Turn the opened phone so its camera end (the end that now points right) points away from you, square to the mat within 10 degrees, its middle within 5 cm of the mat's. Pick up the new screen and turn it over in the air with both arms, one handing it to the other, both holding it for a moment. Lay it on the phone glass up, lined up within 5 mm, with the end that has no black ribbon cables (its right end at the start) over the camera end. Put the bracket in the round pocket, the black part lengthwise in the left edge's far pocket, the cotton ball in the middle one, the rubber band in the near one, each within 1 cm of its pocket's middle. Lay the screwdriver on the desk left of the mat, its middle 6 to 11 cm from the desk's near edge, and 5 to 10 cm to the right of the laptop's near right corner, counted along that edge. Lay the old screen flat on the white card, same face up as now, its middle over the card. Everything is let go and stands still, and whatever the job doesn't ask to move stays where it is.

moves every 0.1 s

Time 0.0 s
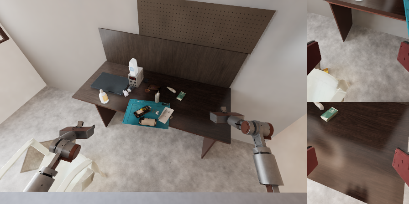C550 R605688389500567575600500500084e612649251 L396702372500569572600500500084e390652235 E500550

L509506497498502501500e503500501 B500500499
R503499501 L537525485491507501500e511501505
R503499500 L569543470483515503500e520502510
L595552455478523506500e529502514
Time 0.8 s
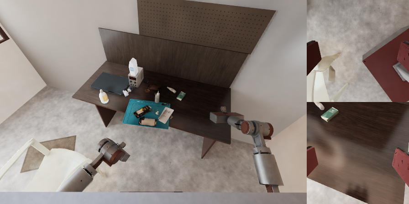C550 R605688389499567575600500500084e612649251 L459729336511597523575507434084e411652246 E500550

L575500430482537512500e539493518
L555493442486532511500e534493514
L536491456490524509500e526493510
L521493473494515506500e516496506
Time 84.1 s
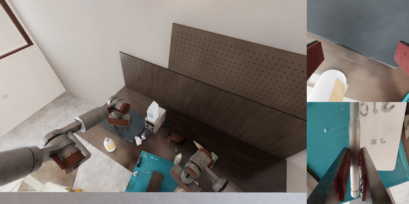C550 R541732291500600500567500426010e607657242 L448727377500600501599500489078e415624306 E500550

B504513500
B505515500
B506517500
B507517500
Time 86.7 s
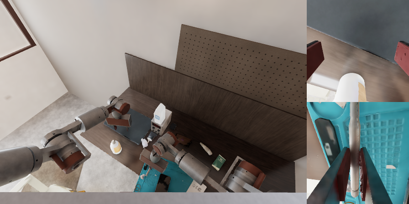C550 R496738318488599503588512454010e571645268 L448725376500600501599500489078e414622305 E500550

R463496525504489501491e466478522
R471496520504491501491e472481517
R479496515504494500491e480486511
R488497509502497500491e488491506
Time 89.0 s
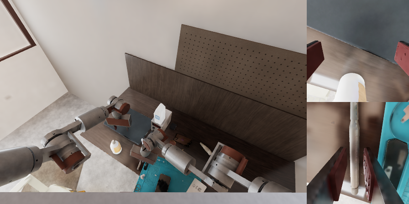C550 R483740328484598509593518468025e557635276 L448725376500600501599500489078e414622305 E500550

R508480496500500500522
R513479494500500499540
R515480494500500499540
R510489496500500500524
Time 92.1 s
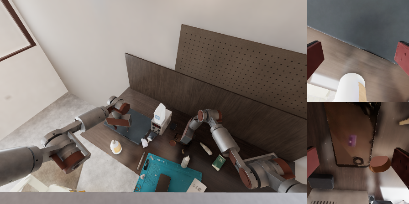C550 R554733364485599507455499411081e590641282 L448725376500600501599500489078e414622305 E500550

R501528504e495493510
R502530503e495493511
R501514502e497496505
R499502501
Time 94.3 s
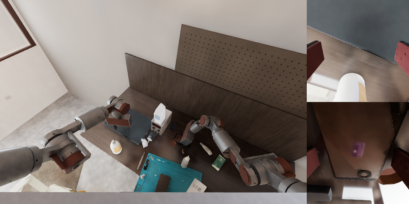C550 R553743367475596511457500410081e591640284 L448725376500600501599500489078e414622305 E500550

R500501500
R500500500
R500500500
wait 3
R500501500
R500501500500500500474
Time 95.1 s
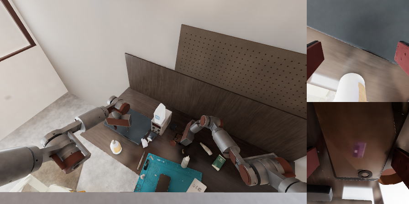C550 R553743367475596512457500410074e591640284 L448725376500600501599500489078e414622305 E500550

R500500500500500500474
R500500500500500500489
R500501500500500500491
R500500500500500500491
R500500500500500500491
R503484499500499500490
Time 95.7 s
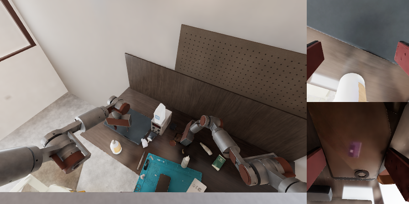C550 R553741367475596512458500409066e592640283 L448725376500600501599500489078e414622305 E500550

R506469497500497500490
R520463489500490500490
R532461483499484500490
R539461481499483499490
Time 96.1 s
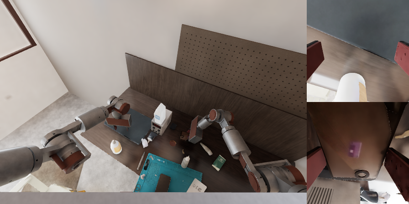C550 R562725363473596507474500404066e601643278 L448725376500600501599500489078e414622305 E500550

R539461482500483499490
R538461482500483500490
R538461482500483500490
R539461482500483500490
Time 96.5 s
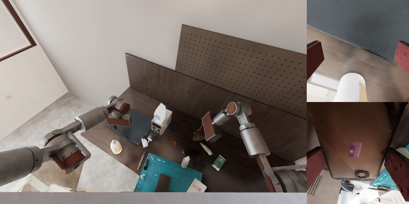C550 R576711356473596501497500400066e613644276 L448725376500600501599500489078e414622305 E500550

R539461482500484500490
R533465485500486500490
R528470487500487500490
R516483493500493500490
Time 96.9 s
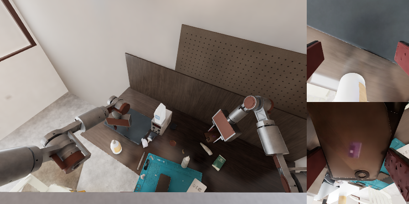C550 R590696348473596494520500402066e626641275 L448725376500600501599500489078e414622305 E500550

R506496498
hold
hold
R495511489500496498490e498504493
R481541458499486496490e496515470
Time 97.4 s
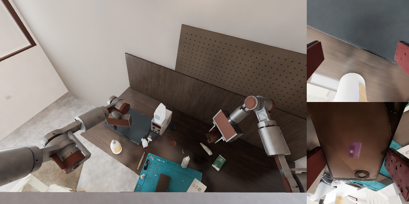C550 R589699345475597493526500404066e626642271 L448725376500600501599500489078e414622305 E500550

R463570417499474495490e494525443
R447581383498467497490e494527422
R439571366498465501490e494521417
R443550375498469504490e495512426
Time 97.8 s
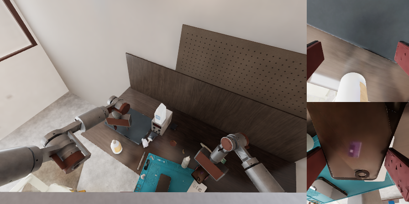C550 R568728297483597482567498426066e624651244 L448725376500600501599500489078e414622305 E500550

R462527414498480504490e496505452
R485509465499492502490e498501481
R498502493
hold
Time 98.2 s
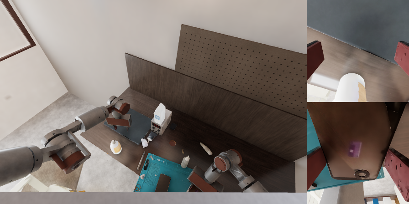C550 R561733281482596478576499435066e623652233 L448725376500600501599500489078e414622305 E500550

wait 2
R500505501
R500511502
R500514503
R500509502
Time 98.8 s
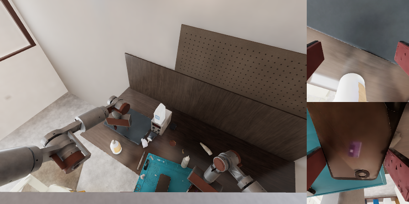C550 R561737282482596478576499435066e622652233 L448725376500600501599500489078e414622305 E500550

R499508500
R498511498
R498508498500500500515
R499502499500500500515
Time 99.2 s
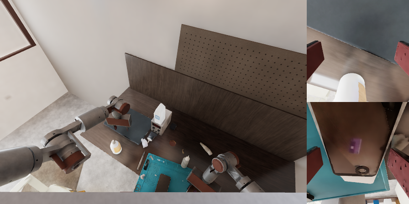C550 R561740282482596479576499435076e622653234 L448725376500600501599500489078e414622305 E500550

R500500500500500500507
hold
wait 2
R502490499
R504481498
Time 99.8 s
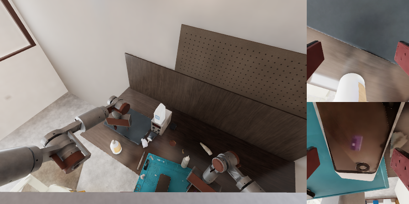C550 R561737282482596479576500435080e623652233 L448725376500600501599500489078e414622305 E500550

R516471494
R526463491
R533462489
R534463487
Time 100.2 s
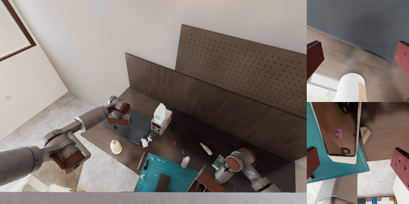C550 R570724280482596479576500435080e631650230 L448725376500600501599500489078e414622305 E500550

R527472490
R520480493
R510490496
R504498499
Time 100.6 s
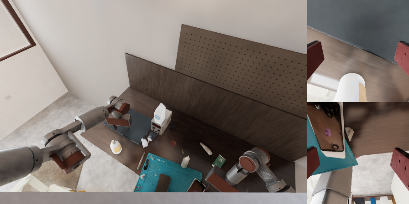C550 R578715277483596479576500435080e639646227 L448725376500600501599500489078e414622305 E500550

R501500499
hold
hold
hold
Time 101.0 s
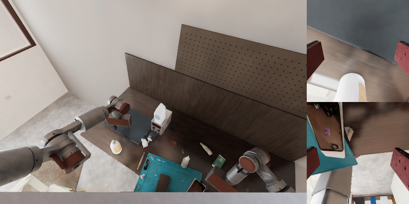C550 R578715276482596479576500435080e639646226 L448725376500600501599500489078e414622305 E500550

hold
hold
hold
hold
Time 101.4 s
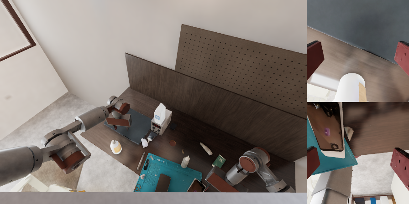C550 R578715276482596479576500435080e639646226 L448725376500600501599500489078e414622305 E500550

hold
hold
hold
hold
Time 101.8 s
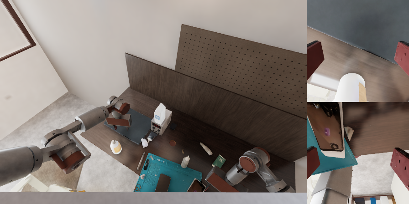C550 R578715276482596479576500435080e639646226 L448725376500600501599500489078e414622305 E500550

hold
hold
hold
hold
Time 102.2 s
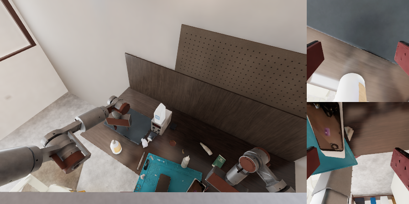C550 R578715276482596479576500435080e639646226 L448725376500600501599500489078e414622305 E500550

done
